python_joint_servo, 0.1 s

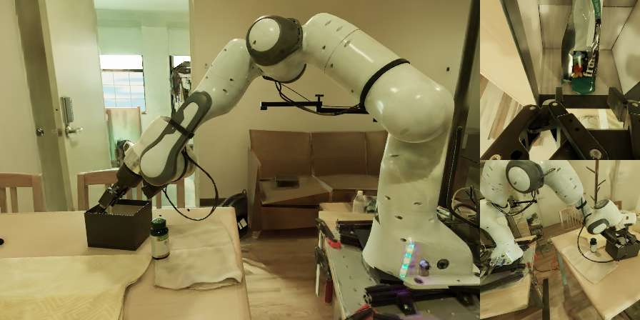R joints -27 54 18 -98 -10 188 -13, 792 -129 107, 64 4 -76, -5 100 1, 56. Camera 255 613 447, 16 -96 -23, -99 -16 0
arm.servo_j([-0.480, 0.936, 0.318, -1.706, -0.166, 3.273, -0.224])
arm.gripper.move(0.056)

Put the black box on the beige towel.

arm.servo_j([-0.412, 0.796, 0.261, -1.688, -0.142, 2.946, -0.145])
